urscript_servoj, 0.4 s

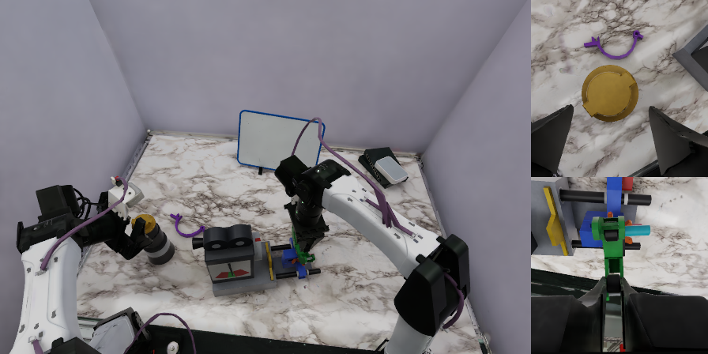R joints 40 105 97 -77 3 22, 246 -86 162, 10 1 -100, 32 -95 2, 15. L joints 33 58 49 -52 45 51, 230 342 172, 67 -39 -64, -51 -86 0, 87. Camera -77 5 810, 63 4 -78, 9 -100 3
servoj([0.7048, 1.8371, 1.6989, -1.3423, 0.0572, 0.3801]) # right
rq_move(211) # right
servoj([0.5701, 1.0082, 0.8553, -0.9112, 0.7788, 0.8984]) # left
rq_move(1) # left

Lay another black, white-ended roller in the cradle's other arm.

servoj([0.6994, 1.8550, 1.6812, -1.3259, 0.0316, 0.3677]) # right
rq_move(255) # right
